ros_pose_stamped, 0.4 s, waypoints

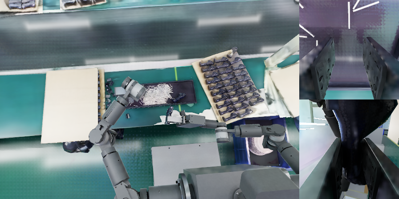R 323 182 192, 13 95 27, 4 27 -96, 16. L 510 373 34, 10 0 -100, -2 100 0, 26. Camera 168 293 1139, 27 -2 -96, -8 -100 0
right_pose: {position: {x: 0.3226, y: 0.1816, z: 0.1924}, orientation: {x: -0.601, y: 0.039, z: -0.058, w: 0.796}}
right_gripper: {position: 0.0165}
left_pose: {position: {x: 0.5097, y: 0.3731, z: 0.0337}, orientation: {x: -0.010, y: 0.999, z: 0.002, w: 0.050}}
left_gripper: {position: 0.0260}

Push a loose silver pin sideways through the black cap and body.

right_pose: {position: {x: 0.3226, y: 0.1813, z: 0.1929}, orientation: {x: -0.600, y: 0.038, z: -0.059, w: 0.797}}
right_gripper: {position: 0.0000}
left_pose: {position: {x: 0.5077, y: 0.3732, z: 0.0297}, orientation: {x: -0.013, y: 0.999, z: 0.000, w: 0.051}}
left_gripper: {position: 0.0110}
